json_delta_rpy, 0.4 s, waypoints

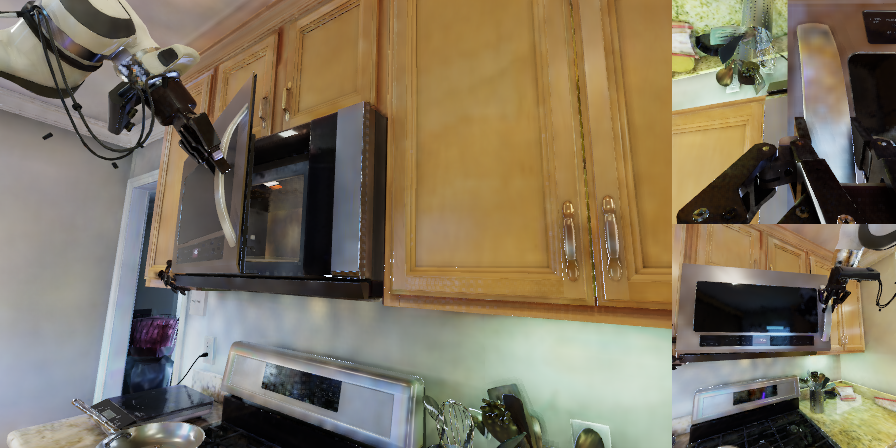R 466 49 725, 58 -36 -73, 52 85 0, 33. Camera 0 -425 524, 89 43 17, 43 -90 4

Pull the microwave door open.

{"arm": {"position": {"x": -51.0, "y": 44.8, "z": 0.8}, "rotation": {"roll": -0.5, "pitch": -1.4, "yaw": -4.8}, "grip": 0.00}}
